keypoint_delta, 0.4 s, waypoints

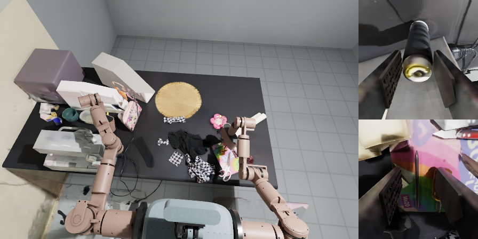R 330 1255 508, -1 100 -1, 34 -1 -94, 38. L -478 1164 532, -11 96 -27, 92 -1 -40, 35. Camera 1299, 1 87 49, 100 -1 0

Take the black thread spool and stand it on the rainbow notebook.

R465430491459495524450493457 L605421509486500505508499497
